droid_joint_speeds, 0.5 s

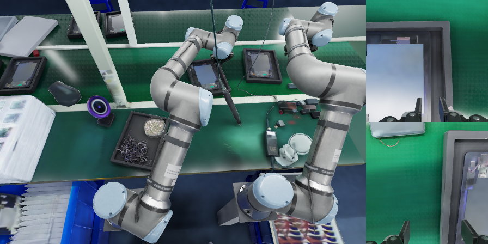R joints -109 -142 -47 -71 95 169, 785 -662 130, 19 3 -98, 13 99 5, 67. L joints -118 -150 -36 -74 98 -35, 755 -224 106, 22 4 -98, 13 -99 -1, 25. Camera -142 43 936, 52 -3 -85, -6 -100 0

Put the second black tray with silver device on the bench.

[0.00, 0.00, 0.00, 0.00, 0.00, 0.00, 0.24, -0.01, -0.01, 0.00, 0.02, 0.00, -0.01, 0.72]
